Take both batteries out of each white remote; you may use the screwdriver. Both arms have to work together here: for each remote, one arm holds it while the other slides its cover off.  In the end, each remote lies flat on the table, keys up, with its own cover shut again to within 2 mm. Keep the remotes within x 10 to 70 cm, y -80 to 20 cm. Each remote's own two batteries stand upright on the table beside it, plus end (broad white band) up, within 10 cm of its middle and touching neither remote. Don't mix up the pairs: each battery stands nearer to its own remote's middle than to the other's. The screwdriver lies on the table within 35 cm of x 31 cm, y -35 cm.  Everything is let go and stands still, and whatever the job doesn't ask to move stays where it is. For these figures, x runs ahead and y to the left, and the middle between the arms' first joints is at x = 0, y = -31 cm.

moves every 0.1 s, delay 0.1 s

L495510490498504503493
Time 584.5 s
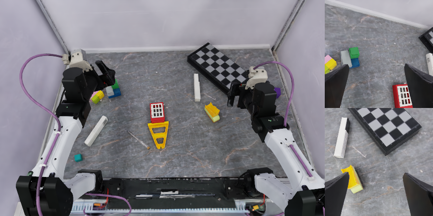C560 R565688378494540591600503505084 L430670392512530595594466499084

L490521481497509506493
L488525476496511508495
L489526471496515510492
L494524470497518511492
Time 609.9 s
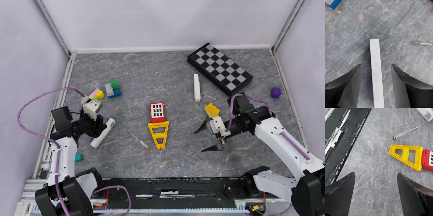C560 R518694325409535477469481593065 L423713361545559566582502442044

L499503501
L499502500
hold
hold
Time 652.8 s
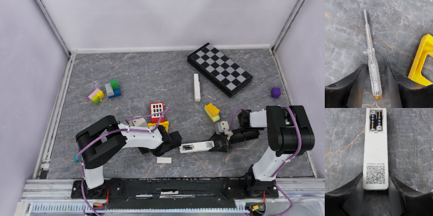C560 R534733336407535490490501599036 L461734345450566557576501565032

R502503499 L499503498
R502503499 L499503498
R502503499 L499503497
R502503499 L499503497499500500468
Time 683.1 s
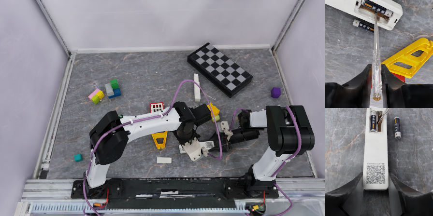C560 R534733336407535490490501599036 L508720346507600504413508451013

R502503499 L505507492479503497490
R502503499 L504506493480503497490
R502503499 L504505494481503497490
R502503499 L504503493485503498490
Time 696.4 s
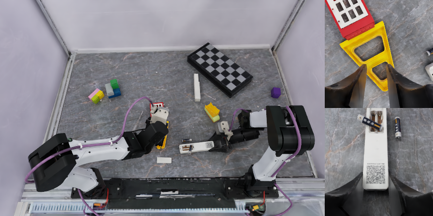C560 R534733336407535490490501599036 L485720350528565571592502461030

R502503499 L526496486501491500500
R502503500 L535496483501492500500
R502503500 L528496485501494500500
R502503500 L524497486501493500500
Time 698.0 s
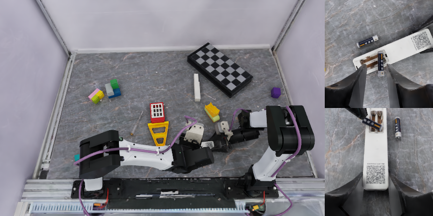C560 R534733336407535490490501599036 L515722335523565573595500470030

R502503500 L506495495503497502500
R502503500 L504495496503498502500
R502503500 L500495498503498502500
R502503500 L498495499503498502500
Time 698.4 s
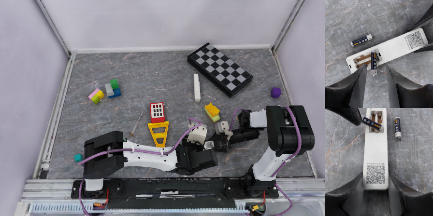C560 R534733336407535490490501599036 L517722333522565573596500471030

R502503500 L498495499503498502500
R502503500 L498495500503498502500
R502503500 L498495500503498502500
R502503500 L499496499502499502500
R502503500 L498498499
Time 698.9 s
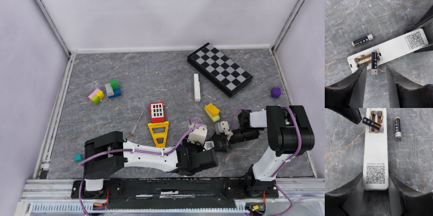C560 R534733336407535490490501599036 L517721333521564574596501471030

R502503500 L498499500
R502503500
R502503500
R503503500
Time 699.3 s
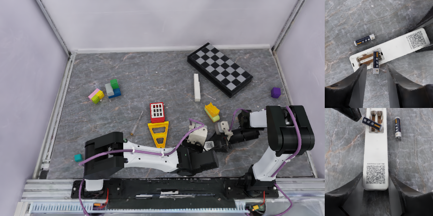C560 R534733336407535490490501599036 L516721333520564574596503472030

R502503500
R502503500
R502503500 L501507500
R502503500 L501513500
R502503500 L500517500
R502503500 L499515500
R502503500 L497515500500500500494
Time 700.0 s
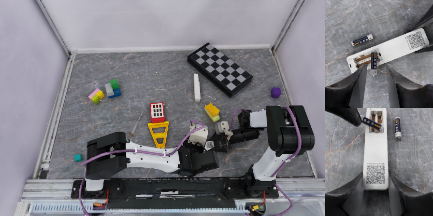C560 R534733336407535490490501599036 L517723333520564574596502472030

R503503500 L496514500500500500494
R502503500 L495516499
R502503500 L494517499
R502503499 L495517499
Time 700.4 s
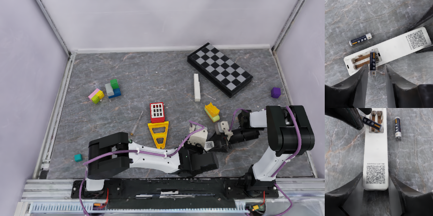C560 R534733336407535490490501599036 L517725333520564574596502472024

R502503500 L495516499
R502503500 L496512500
R502503500 L495509500
R502503500 L496507499
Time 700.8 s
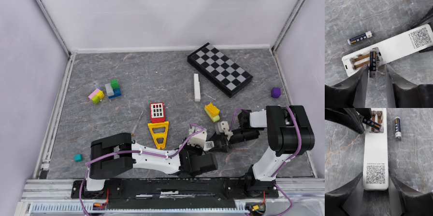C560 R534733336407535490490501599036 L517728333520564574596502472024

R502503500 L495507499
R502503500 L494507499
R502503500 L494507500
R503503500 L495506500
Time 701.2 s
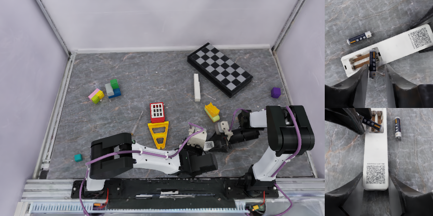C560 R534733336407535490490501599036 L517728333521563575596502472024

R502503500 L496505499
R502503500 L496505498
R502503500 L496505498
R502502500 L495505498498500502500
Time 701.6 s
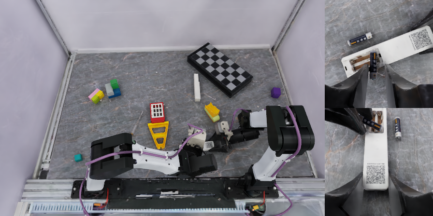C560 R534733336407535490490501599036 L517728334521562576596501473024

R502503500 L496502498498500502500
R502503500 L497499498498500502500
R502503500 L497499498498500502476
R502503500 L497499498498500502476
R501503500 L500499497497501501486
R501502500 L500499497497501501492
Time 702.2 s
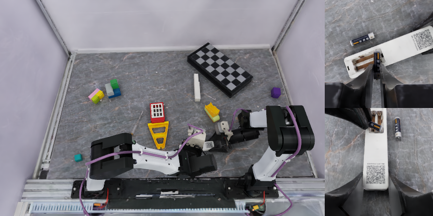C560 R534733336407535490490501599036 L516728334520561576596503473009

R502502500 L500499497497501501492
R502502500 L500499497497501501492
R502503500 L501499497
R502502500 L501499497
R502503500 L501499497
R502502500 L501499498
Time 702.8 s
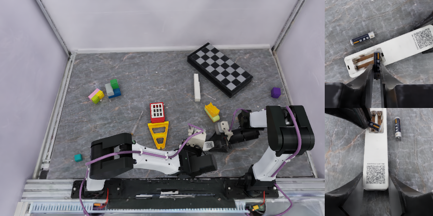C560 R534733336407535490490501599036 L516728334519562576596503473009

R501502500 L502499499
R501502500 L502499499
R502502500 L502499499
R502503500 L502499499
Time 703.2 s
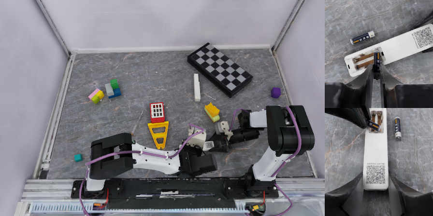C560 R534733336407535490490501599036 L516728333519563575596504473009

R502503500 L502499499
R501503500 L502499499
R502503500 L502499499
R502502500
R502502500
R502503500
R502503500
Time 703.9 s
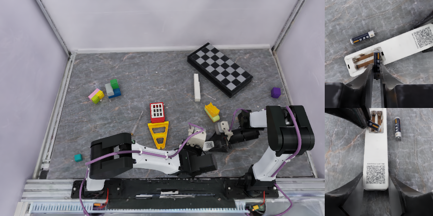C560 R534733336407535490490501599036 L516728333519563575596503473009

R502502500 L498483499
R501502499 L495466499
R501502500 L483461504497502502492
R502503500 L472460511497504504492
R502503500 L474472513499503505492
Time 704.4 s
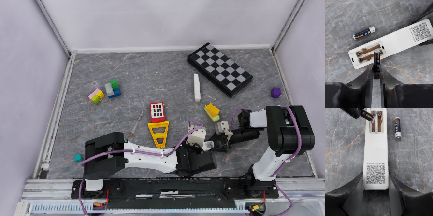C560 R534733336407535490490501599036 L515722331521568570595501470009

R502502500 L464487518498505509492
R501502500 L456502517496507514492
R502503500 L449507518494509516492
R502502500 L449502520494510515492
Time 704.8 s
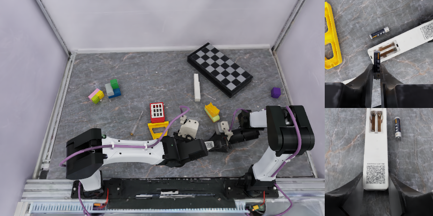C560 R534733336407535490490501599036 L505717334521574563594503466009

R502503500 L452498519494511513492
R502503500 L453500517493512513492
R502502500 L451502517493512514492
R502502500 L450503516492513515492
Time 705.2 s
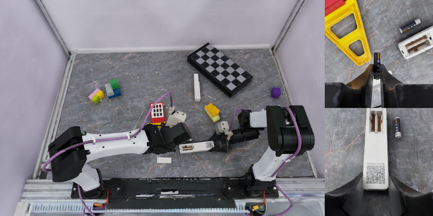C560 R534733336407535490490501599036 L492716340518583553591507459009

R501502500 L451504515492513515492
R501502500 L450504515492514515492
R502502500 L449505515492515515492
R502503500 L449505514492515515492
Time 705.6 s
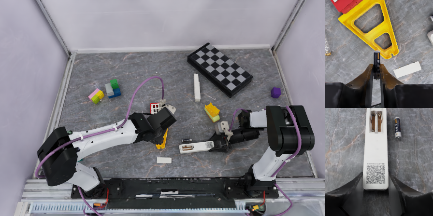C560 R534733336407535490490501599036 L478716344514590542586510451009

R502503500 L449504514491515515492
R502503500 L449504514491515515492
R502503500 L451502514491515515492
R502502500 L452500516491515514492
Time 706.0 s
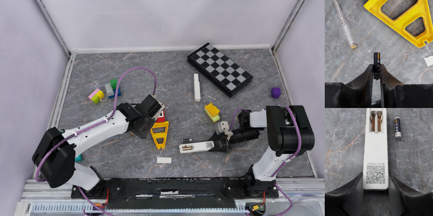C560 R534733336407535490490501599036 L464717348507595530581512442009

R501502500 L453499517491516514492
R501503500 L454500519491516513492
R502503500 L452502518490516514492
R502503500 L451502517489516515492
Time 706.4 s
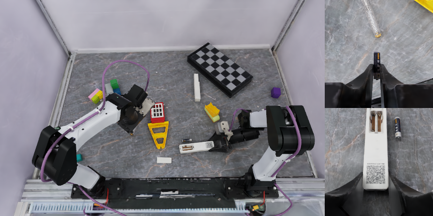C560 R534733336407535490490501599036 L450716353501598520574513434009

R502502500 L452501517489516514492
R502502500 L452501517489516514492
R502503500 L450501517488516515492
R502502500 L450501516488516515492
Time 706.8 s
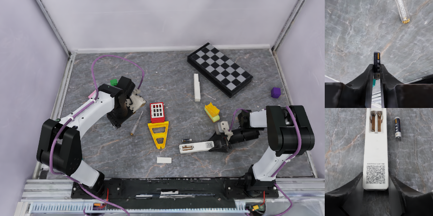C560 R534733336407535490490501599036 L437717357493599510566512426009

R501502500 L448501517487516516492
R501503500 L445500516487516516492
R502503500 L445500516487516517492
R502503500 L443499516487516517492
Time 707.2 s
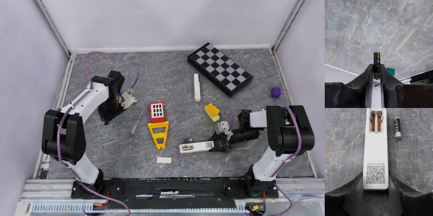C560 R534733336407535490490501599036 L425717362486599499558508419009

R502502500 L443499515486516517492
R502502500 L443498515486516517492
R502503500 L442499515485516518492
R502502500 L442499514484517518492
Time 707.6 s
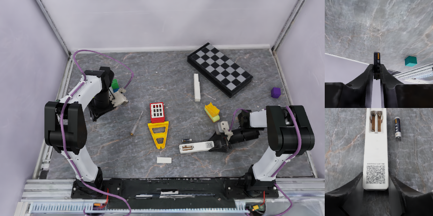C560 R534733336407535490490501599036 L412718367476597491550504413009

R501502500 L448499512485515517492
R501502500 L455506509488513515492
R502503500 L464511506491511513492
R502503500 L471514505493509511492
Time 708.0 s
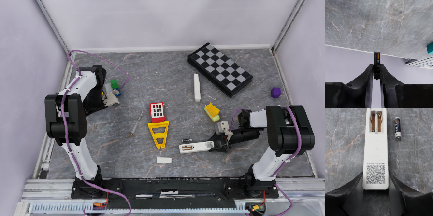C560 R534733336407535490490501599036 L400719370466593484541500409009

R502503500 L477517504496507509492
R502503500 L482519500496506508492
R502502500 L485519498496505507492
R502502500 L487517499497504507492
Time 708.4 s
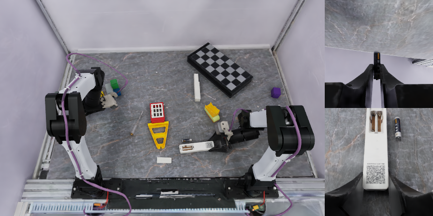C560 R534733336407535490490501599036 L397723372464592485538500407009

R501502500 L487516500497504507492
R501503500 L487515499497503507492
R502502500 L487515498497503507492
R502503500 L487513497496503507492
